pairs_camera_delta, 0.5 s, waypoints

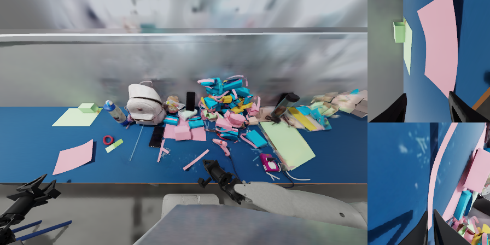R 123 227 599, -42 -20 89, -43 -81 -39, 6. L -650 273 493, -21 -48 86, 15 85 51, 49. Base. Head 0 54. Camera 648, 0 -59 -81

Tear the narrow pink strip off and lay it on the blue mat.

R: position x=+21 y=-21 z=-20 rotation rx=+0.2 ry=+0.4 rz=+0.1 grip=+39 | L: position x=+5 y=+0 z=+3 rotation rx=+0.7 ry=+0.7 rz=-0.5 grip=+1 | base forward=+0 left=+0 turn_left=+0.0 | head pan=+0.0 tilt=-0.1
